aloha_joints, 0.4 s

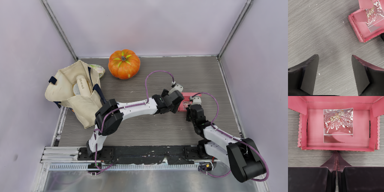R joints 18 58 8 11 14 10, 248 -262 19, 79 0 -61, 1 -100 1, 0. L joints -64 118 92 -26 -26 -25, 272 -128 101, 63 -31 -71, -49 -87 -6, 65. Camera -168 12 962, 50 1 -87, -1 -100 -2
[-1.121, 2.055, 1.605, -0.457, -0.457, -0.432, 0.74, 0.313, 1.013, 0.137, 0.195, 0.240, 0.183, 0.00]

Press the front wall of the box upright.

[-1.121, 2.055, 1.605, -0.457, -0.457, -0.432, 0.74, 0.315, 1.014, 0.126, 0.233, 0.243, 0.184, 0.00]
